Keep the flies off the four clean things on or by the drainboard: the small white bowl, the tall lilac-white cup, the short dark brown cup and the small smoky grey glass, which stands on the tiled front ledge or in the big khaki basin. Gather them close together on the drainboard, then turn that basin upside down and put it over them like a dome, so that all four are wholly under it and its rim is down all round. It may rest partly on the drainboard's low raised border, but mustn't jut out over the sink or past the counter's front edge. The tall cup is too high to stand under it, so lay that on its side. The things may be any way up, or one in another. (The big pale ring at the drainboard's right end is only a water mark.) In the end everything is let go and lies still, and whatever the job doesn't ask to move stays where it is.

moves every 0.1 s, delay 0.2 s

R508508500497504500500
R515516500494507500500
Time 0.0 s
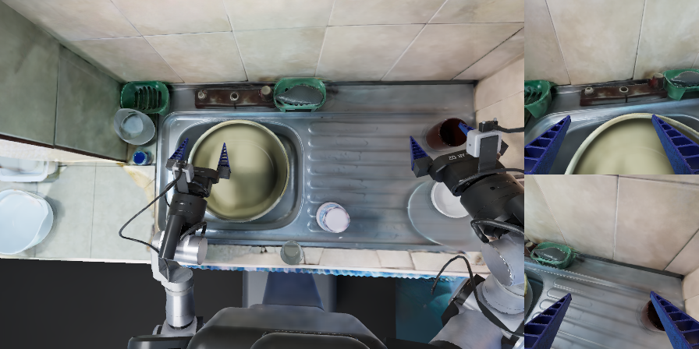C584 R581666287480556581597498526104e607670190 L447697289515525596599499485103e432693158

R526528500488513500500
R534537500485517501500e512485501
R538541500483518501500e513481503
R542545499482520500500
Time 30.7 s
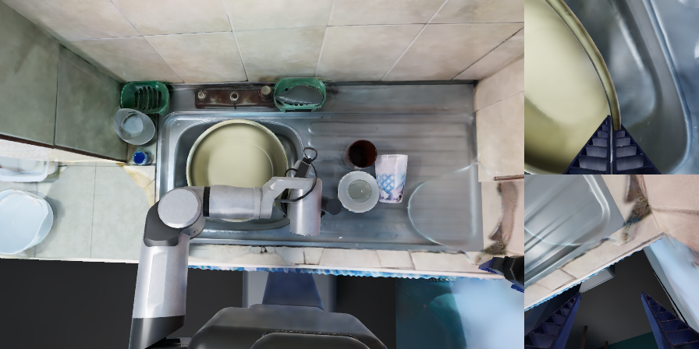C584 R624692204494599489586500448080e614592160 L494735252479597512584525451004e449650241

L502491498
L501482496
L501476497e499477507
L499475499e499473508
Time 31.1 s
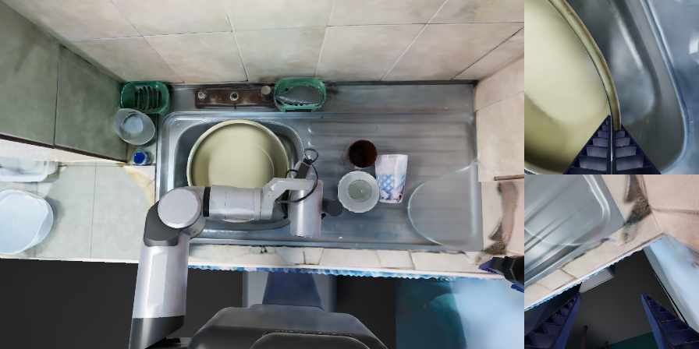C584 R624692204494599489586500448080e614592160 L495733251479597512583524450003e449649241

L498484503
L497495502
L497499501
L497499502
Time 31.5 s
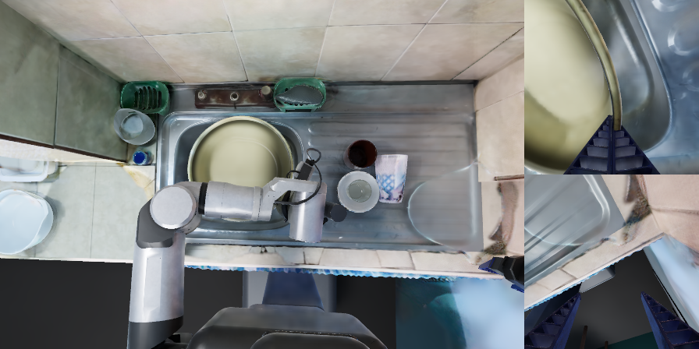C584 R624692204494599489586500448080e614592160 L495725250480597512583523450003e449643243

L497499502
L497499502
L498499501
hold
hold
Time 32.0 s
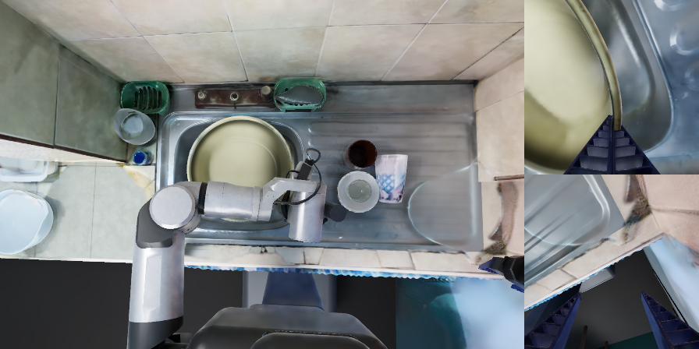C584 R624692204494599489586500448080e614592160 L495725250479597512583524450003e448642243

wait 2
L499488501500499500497
L499476501499497499497
L500457504500495498497
L500444504500493497497e493458505
L501436506500492497497e492450503
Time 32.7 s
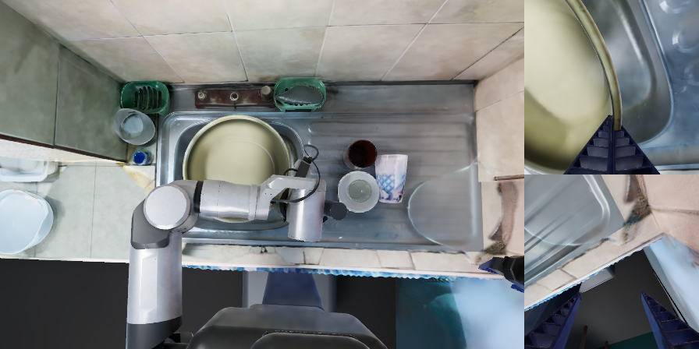C584 R624692204494599489586500448080e614592160 L493716250479597510586523454003e447636244

L500434507501492497497
L500434507500492494497
L500435507499492492497
L500435509498492488497e477460491
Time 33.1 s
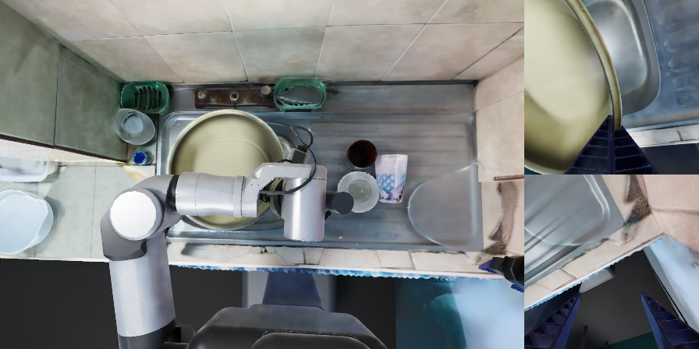C584 R624692204494599489586500448080e614592160 L493693251482598507591520463003e443621244

L501435511498492485497e472460487
L500435515498491480497
L501436514496492475497
L501442516496492472497
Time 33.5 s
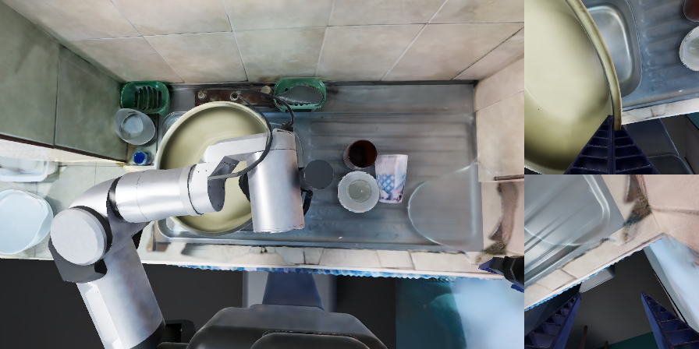C584 R624692204494599489586500448080e614592160 L492663255503600501597497475003e431607240

L503449516495493471497e462495483
L507456514495494470497e467500485
L511459514496494471497
L519465510496495471497
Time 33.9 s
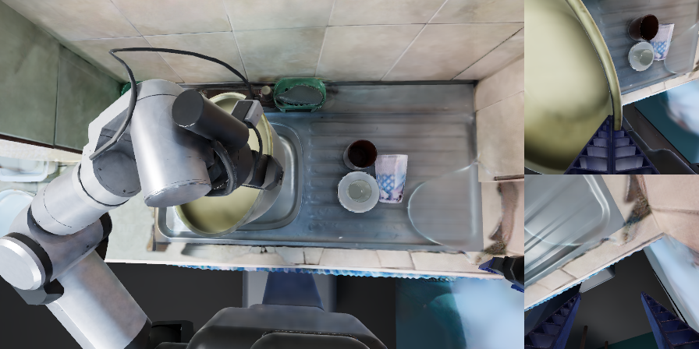C584 R624692204494599489586500448080e614592160 L493641260543590496589457486003e416605234

L526468509497496470497
L532474506497497470497
L537477504498497470497
L543483501498498471497
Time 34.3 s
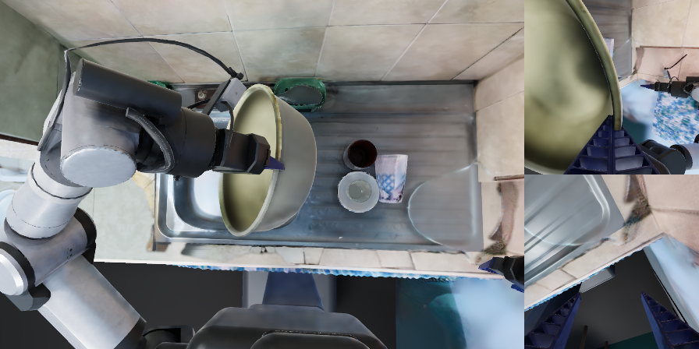C584 R624692204494599489586500448080e614592160 L502629264573568495568427493003e409610232

L547485499498499471497
L554490496498500470497e513554511
L557492496498500470497e524562512
L559500494498500470498
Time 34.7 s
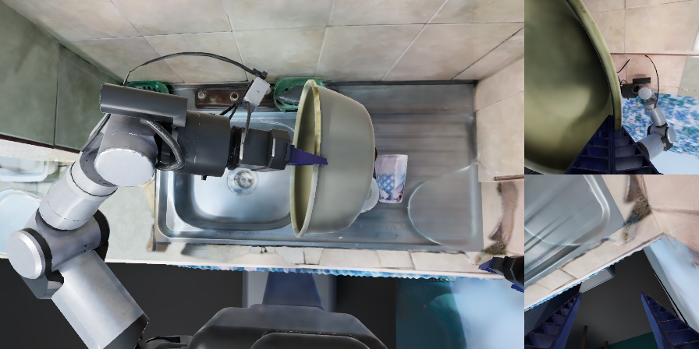C584 R624692204494599489586500448080e614592160 L524622264596527497527404497003e409629233

L558505496498499470498
L553521496497499472497
L549534499497499474497
L535549503496498481497
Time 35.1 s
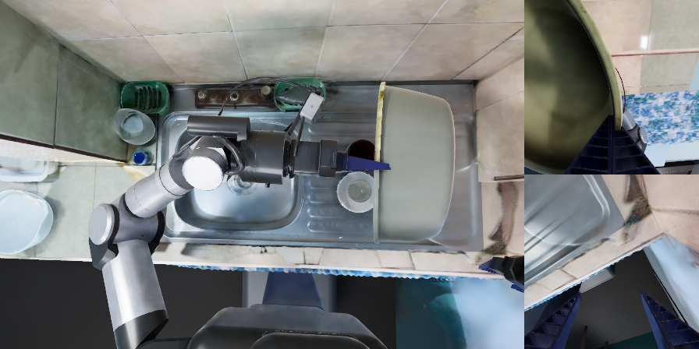C584 R624692204494599489586500448080e614592160 L548624261599485495484401497003e426657232

L522557504495498486497
L510561506496498492497
L504561505497499496497
L499549506498498498497
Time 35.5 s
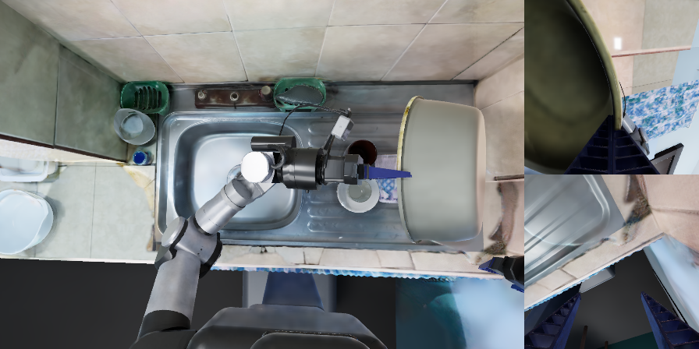C584 R624692204494599489586500448080e614592160 L559647260593464496464407499003e446679221

L499537505497499499497
L499520503e499498502
L499511503e495497505
L501508500
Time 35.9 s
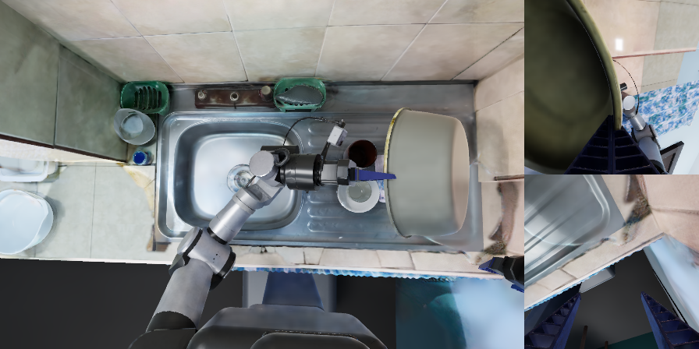C584 R624692204494599489586500448080e614592160 L559662261592462498462408501003e452683216

L501506500
L500502501
Le497498503
Le497498503
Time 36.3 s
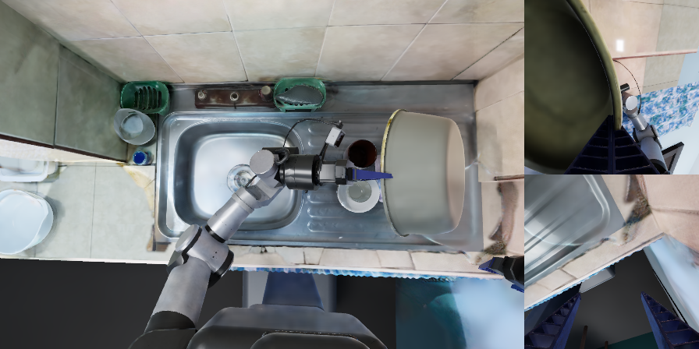C584 R624692204494599489586500448080e614592160 L559665261593463498463407501003e451682217

hold
hold
hold
L494503501500499503509
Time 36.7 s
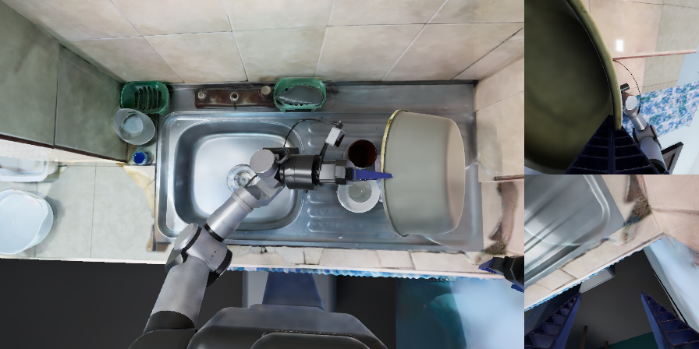C584 R624692204494599489586500448080e614592160 L559665261593463498463407501003e448682217

L488507501501499506500
L477520500501499511500
L471529499500500515509
L466538500500500514509
L465543499501500513509
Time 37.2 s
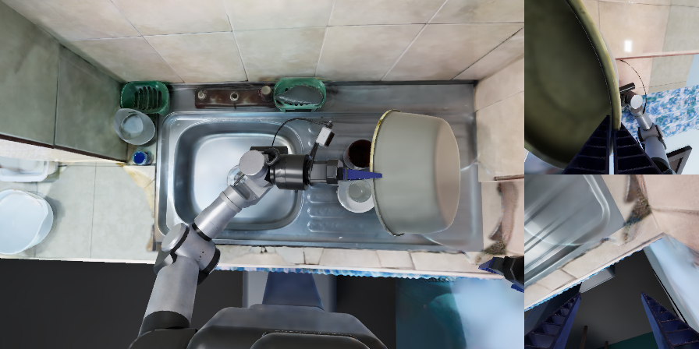C584 R624692204494599489586500448080e614592160 L551670262597475499475403501009e439682217

L467550499500500512509
L469552500500500511509
L472553500500499511509
L474553501500499511509
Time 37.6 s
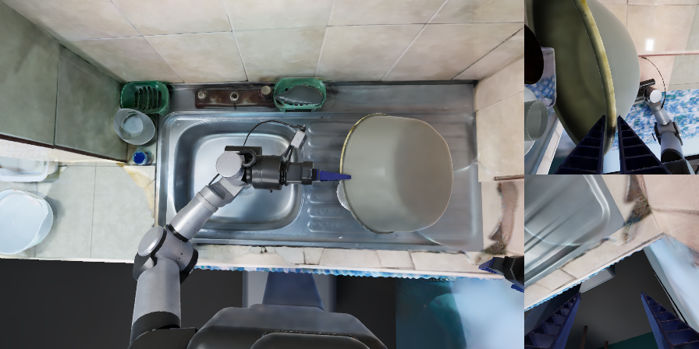C584 R624692204494599489586500448080e614592160 L537686262599489498489401499019e428681216

L479550500499499510509
L481548501499499509500
L485542500500500509509
L489537500500500509500
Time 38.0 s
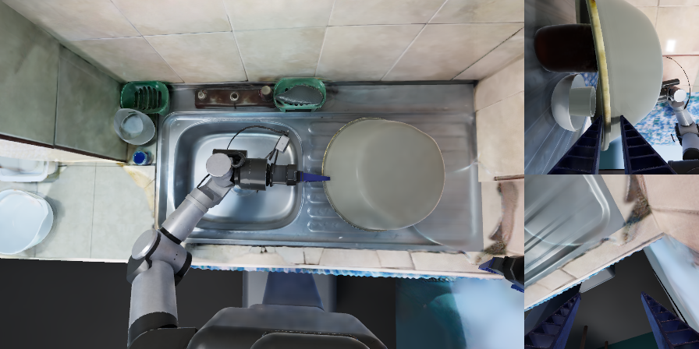C584 R624692204494599489586500448080e614592160 L529706262600503499503400499024e425681215

L492529500500500508500
L494524500500500508500
L495518500500500509514
L496514500500500509507
